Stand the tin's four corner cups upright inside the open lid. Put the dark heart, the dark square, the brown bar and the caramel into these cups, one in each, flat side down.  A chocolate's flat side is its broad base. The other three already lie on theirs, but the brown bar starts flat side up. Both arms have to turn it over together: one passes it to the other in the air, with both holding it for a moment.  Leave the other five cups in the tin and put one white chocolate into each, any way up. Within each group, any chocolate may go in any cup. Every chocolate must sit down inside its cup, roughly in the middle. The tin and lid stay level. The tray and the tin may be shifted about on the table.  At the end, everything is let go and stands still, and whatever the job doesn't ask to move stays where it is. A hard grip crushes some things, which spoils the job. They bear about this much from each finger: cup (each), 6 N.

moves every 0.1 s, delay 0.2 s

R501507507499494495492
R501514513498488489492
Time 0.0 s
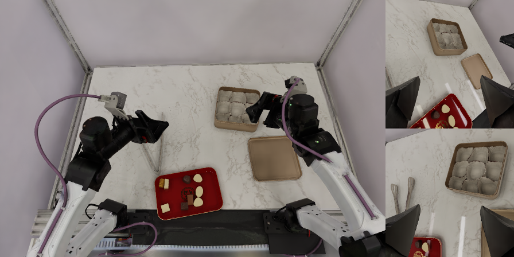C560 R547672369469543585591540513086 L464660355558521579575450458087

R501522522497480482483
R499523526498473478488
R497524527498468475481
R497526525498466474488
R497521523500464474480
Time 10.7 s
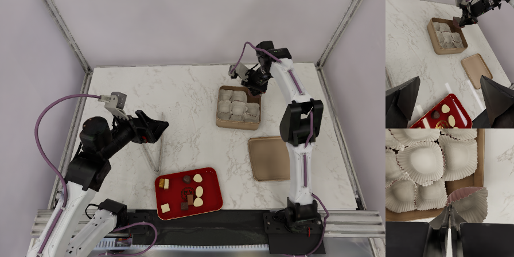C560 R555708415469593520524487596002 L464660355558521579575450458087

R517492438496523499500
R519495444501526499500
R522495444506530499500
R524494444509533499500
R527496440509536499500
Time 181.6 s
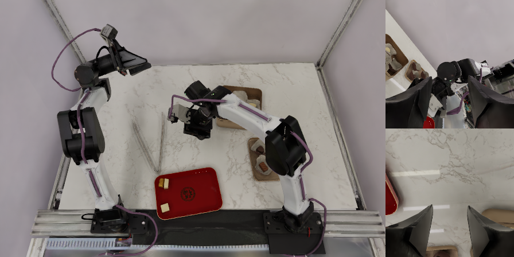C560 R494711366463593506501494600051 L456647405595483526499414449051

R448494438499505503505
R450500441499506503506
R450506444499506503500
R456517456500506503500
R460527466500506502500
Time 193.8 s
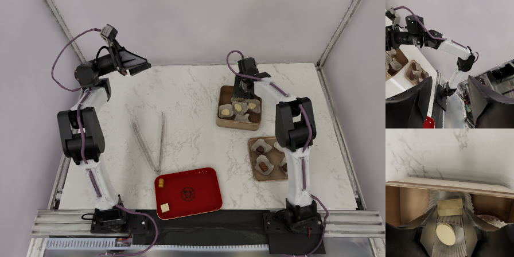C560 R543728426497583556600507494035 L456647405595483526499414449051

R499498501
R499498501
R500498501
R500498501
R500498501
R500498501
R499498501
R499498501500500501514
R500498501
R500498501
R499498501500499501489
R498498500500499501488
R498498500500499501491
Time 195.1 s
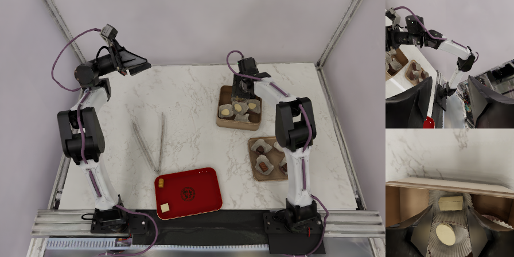C560 R543728426497583556600507494045 L456647405595483526499414449051

R498499499
hold
hold
R499499500500500500504
hold
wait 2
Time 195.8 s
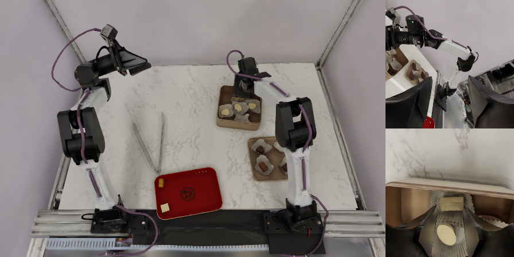C560 R543727426497582557600508495039 L456647405595483526499414449051

R501501499
hold
R500487500502500500500
R500473501505500501500
R496450500509499503500
R493428498514499504500
R479430476512497503500
R466446454507495502500
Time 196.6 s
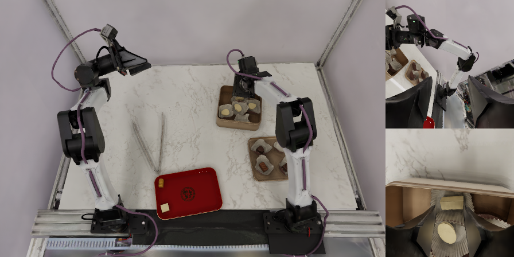C560 R543722426496581559599509495040 L456647405595483526499414449051

R452475433500492500500
R445496426495491499500
R449507423493493498505
R456506424493495497505
R459501425494496497505
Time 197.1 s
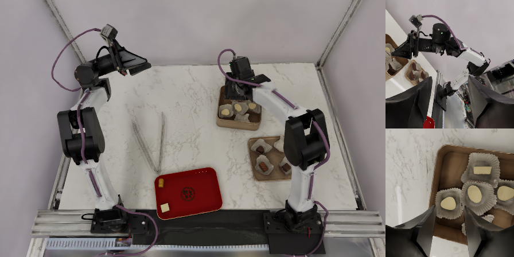C560 R526708405487579560599511507041 L456647405595483526499414449051

R459498425495496497500
R460498425495496497500
R462502423494497496500
R463504423493497496500
R465505423493497496500
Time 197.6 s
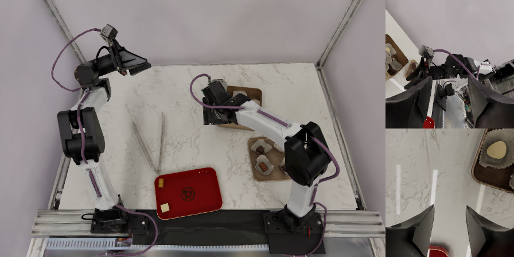C560 R504708374481584551598510519045 L456647405595483526499414449051

R466505423493497495505
R467503424493498495505
R465501426494498495505
R463501429494498496500
R463508430494498494500
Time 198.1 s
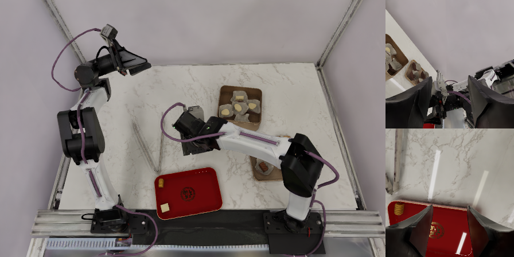C560 R486707343477588541595511529050 L456647405595483526499414449051

R466513429493498493500
R468519432494498492500
R470524434495499493500
R477532446497501494500
R483538456499502494500
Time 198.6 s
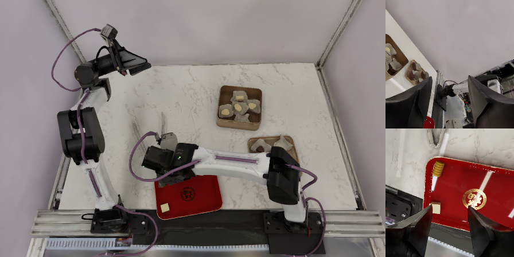C560 R469709318476592532593512535051 L456647405595483526499414449051

R491535471500503495500
R492528481502503497500
R494516492503503499500
R496508497504503500500
R498505500504502500500
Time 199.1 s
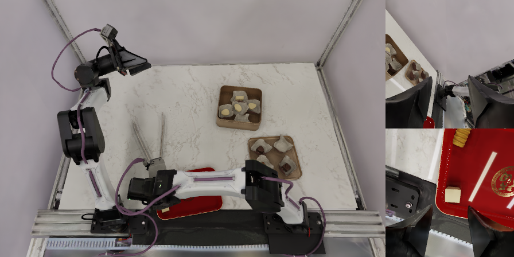C560 R464720305481594528593508535051 L456647405595483526499414449051

R499505501504501499500
R500505500504500499500
R501505500503500499500
R501505500503500498500
R502505500
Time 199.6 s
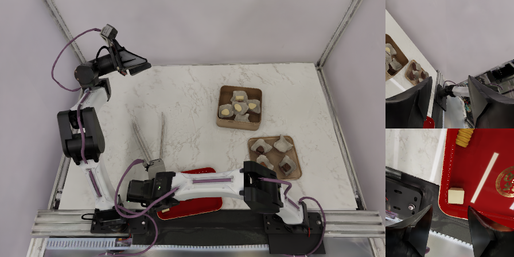C560 R464720305480593530594509533051 L456647405595483526499414449051

R502505501
R502502500
R501498500
R501497500
R501497500
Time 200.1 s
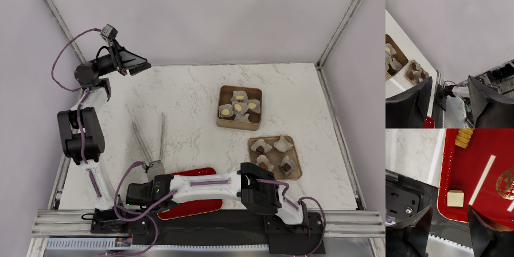C560 R464722305482593532594507533051 L456647405595483526499414449051

R501498500
hold
hold
R502506499499500499494
R502514499499500497494
R502514499499500497488
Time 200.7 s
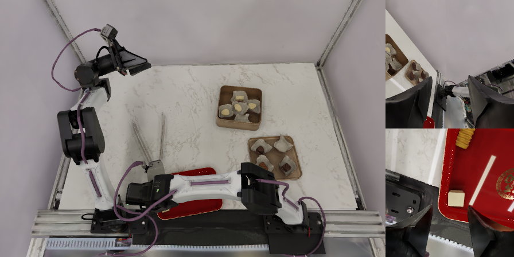C560 R463722305481593532594507533050 L456647405595483526499414449051

R504519499499500496492
R504519499499500496494
R504518499499500496500
R505517499499500496500
R505517499499500496500
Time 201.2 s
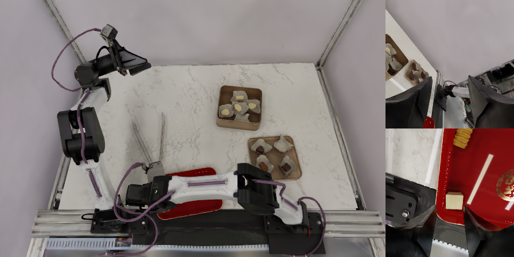C560 R464725305484593532594504533038 L456647405595483526499414449051

R505516499499500496500
R505516499499500496500
R505517499499500496500
R505516499499500496500
R504513499499500497500
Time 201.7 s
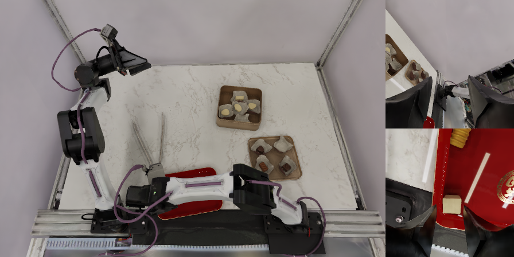C560 R465729305487594532594501533038 L456647405595483526499414449051

R503510499
R502508499499500498494
R502507499499500499494
R502507499499500499488
R501506499499500499488
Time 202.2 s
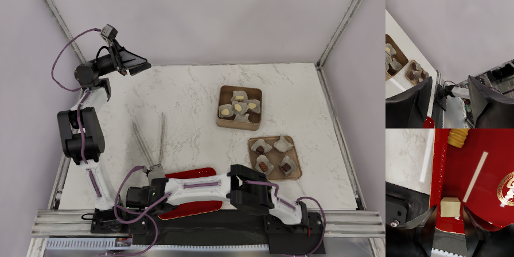C560 R465731305489594532594500533033 L456647405595483526499414449051

R502506499499500499488
R502506499499500499488
R502506499499500499494
R503506499499500499494
R503505499499500499494
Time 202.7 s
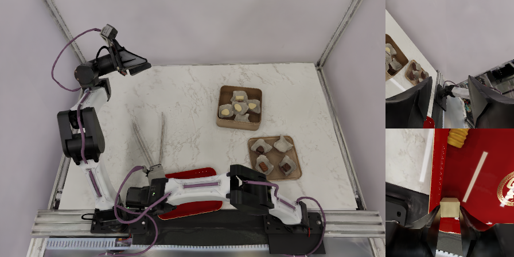C560 R465731305489594532594500533026 L456647405595483526499414449051

R503505499499500499504
R503505499
R503505499
R503505499
R503505499
R503505499
R503505499
R503505499
R503505499
R503505499
R503505499
R503505499
R500490500500500503500
R498474500500500507500
R502454509500502511500
R505434518501503515500
R520429537501506514500
R532432555501509512500
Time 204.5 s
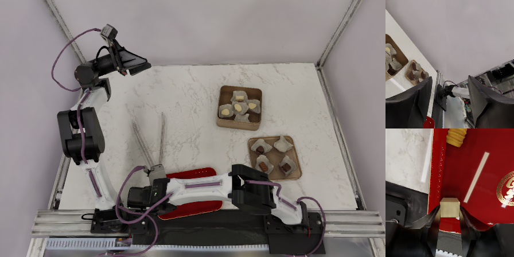C560 R467728305487594531594502533027 L456647405595483526499414449051

R546447567501510506500
R553462569501509501500
R556470564500507499500
R557471560500505499500
R557470560500505500500
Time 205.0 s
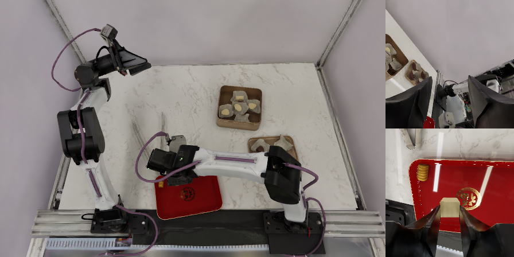C560 R482714329486593534598509516027 L456647405595483526499414449051

R556470561501505500500
R555472561501505500500
R556475560501504499500
R556474559501504499500
R554471561502504500500
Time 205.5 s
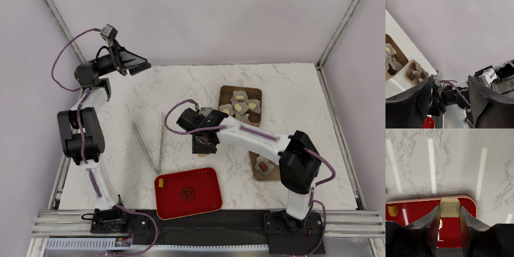C560 R505710354496595532600504501027 L456647405595483526499414449051

R552471563503504500500
R551476564503504499500
R553488562501504497500
R553495561500504497500
R546502552500503498500
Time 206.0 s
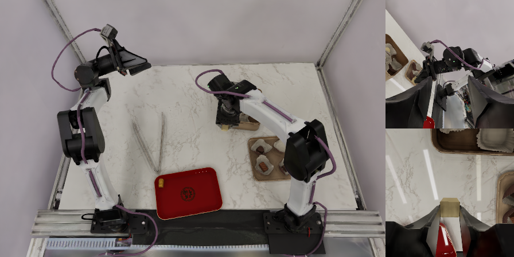C560 R526706380502594533599503488027 L456647405595483526499414449051

R538507544501502498500
R525507531
R514503525504498500500
R505494520506497502500
R501486517507498502500
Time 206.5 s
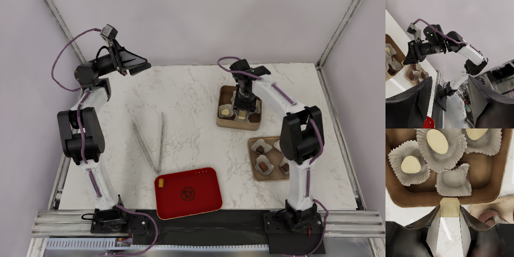C560 R542715394509596527598497480027 L456647405595483526499414449051

R499484514506498502500
R500484512505499502500
R500484511505499502500
R501484510505499502500
R501486508504499502500
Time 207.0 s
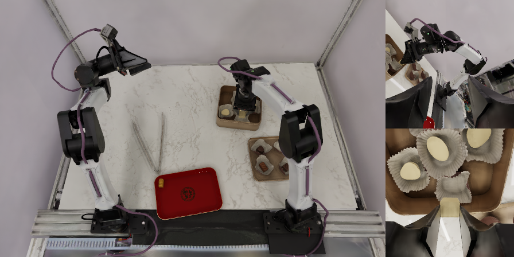C560 R541715396508595529598498481027 L456647405595483526499414449051

R501489506503499501500
R500491504503499501500
R499493501
R499496500
R499496499
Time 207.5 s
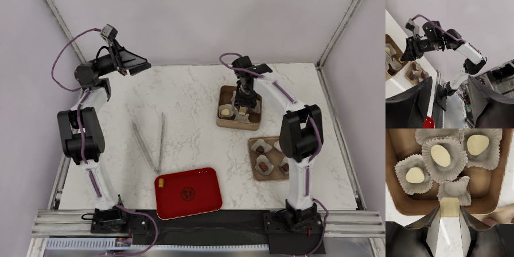C560 R542713398507595531598499482027 L456647405595483526499414449051

R500496499
R500496499
R500497499
R500499498
R501502498
R501503498
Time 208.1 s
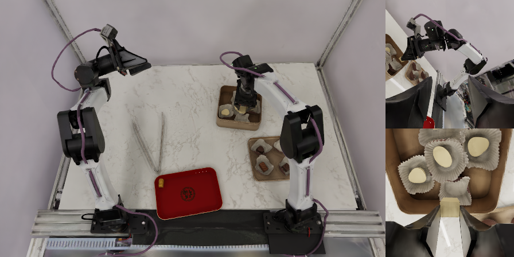C560 R542711398506594534598500483027 L456647405595483526499414449051

R501503499
R500502499
hold
hold
hold
hold
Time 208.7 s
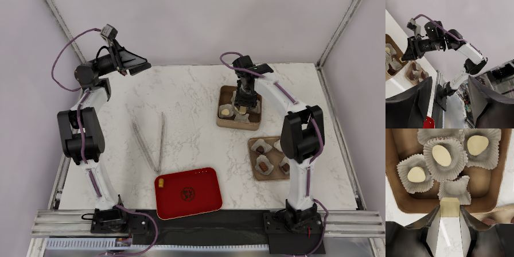C560 R542711398506594533598500483027 L456647405595483526499414449051

R501513498496500499500
R501523496494500498500
R501527495492500497500
R501534494491500497500
R501536495490500497500
R502534495491500497500
R501529496492500497500
R501525496493500498500
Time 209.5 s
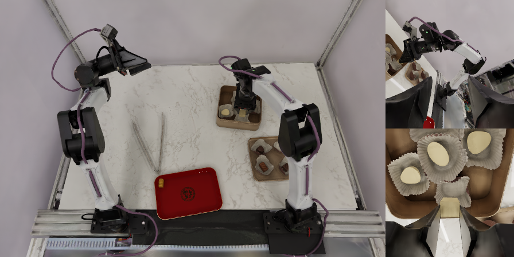C560 R542718397508596527598497483027 L456647405595483526499414449051

R501523496494500498500
R501523496494500498500
R501523496494500498500
R501525496493500498500
R501523496494500498500
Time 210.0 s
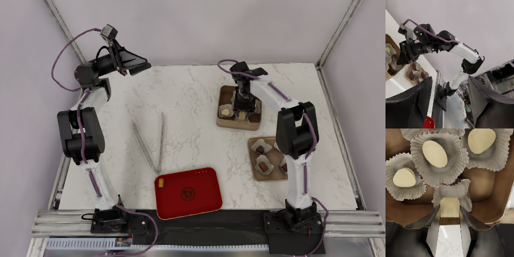C560 R542721396509597524598495483027 L456647405595483526499414449051

R501520497495500498500
R500515497496500498500
R501514498496500499500
R501514498496500499500
R502514498496501498500
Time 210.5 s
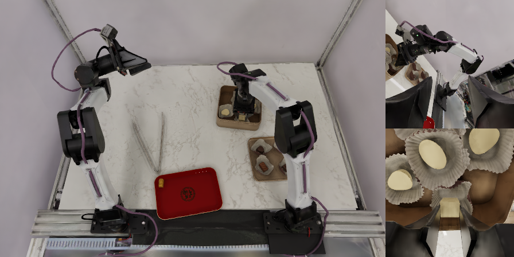C560 R542724396509597522598494483027 L456647405595483526499414449051

R500512498497500499500
R500506499
hold
R500497500
R500497500
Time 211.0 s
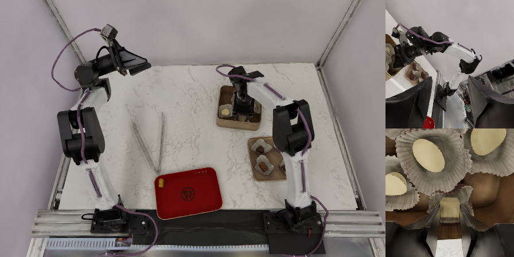C560 R543728395511598519598492483027 L456647405595483526499414449051

R500497500
R500497500
R500497500
R500497500
R500497500
R500498500
R500498500
R500498500
R500498500
R499498500500500500514
R499498500
R500498500
R500498501500500500494
R500498501500500500493
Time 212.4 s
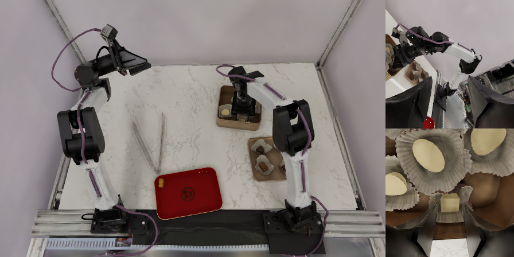C560 R543728395511598519598492483039 L456647405595483526499414449051

R500498500500500500494
R500498501
R500498501
R499498501
R499483503504500501500
R498469505508500503500
R494447503513500505500
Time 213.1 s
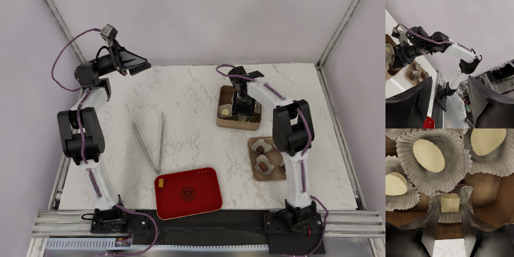C560 R542727395511598519598493483033 L456647405595483526499414449051

R489431501517499506500
R469447481513498506500
R449471462507496504500
R432500445501495502500
R427517440497495500500
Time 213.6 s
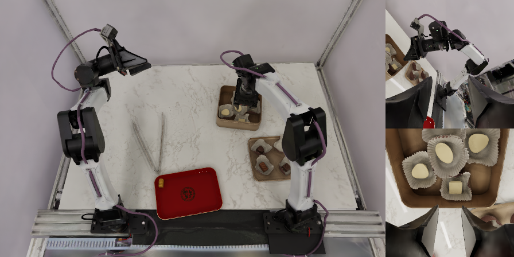C560 R537704394502593538599504485033 L456647405595483526499414449051

R433519443497498500504
R437512448500501500500
R438508448501502500505
R438508445500501500500
R438509445500501499500
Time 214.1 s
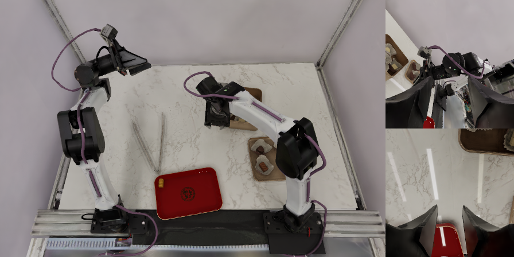C560 R507707370496594535600506497036 L456647405595483526499414449051

R437510448500501499500
R437515449500501498500
R439521448499501496500
R443528449499502495500
R446533452499502495500
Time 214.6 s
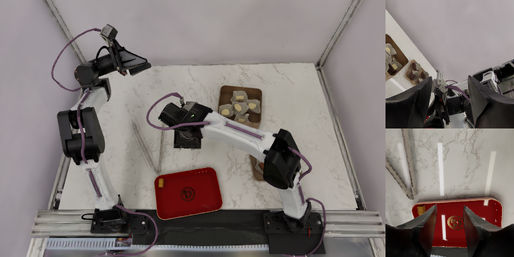C560 R480705348488593535599511504038 L456647405595483526499414449051

R458543461500504495500
R468550469500504494500
R480548480501505494500
R484541488502504495500
R491529494502504496500
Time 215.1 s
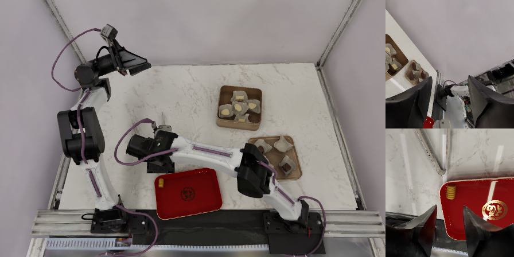C560 R461715331488594532599510506038 L456647405595483526499414449051

R495520498503503497500
R498515500503502497500
R499515501503502497500
R499516500503501497500
R499516500503501497500
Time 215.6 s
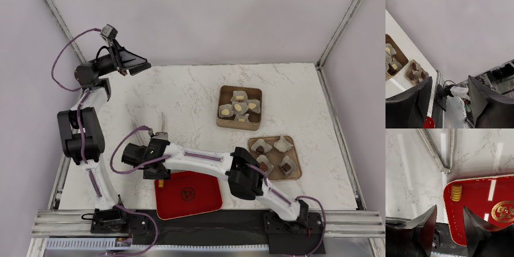C560 R459718330490594532599510503038 L456647405595483526499414449051

R499515499502501497500
R500513499501501497500
R501508500
R501502501
R500497501
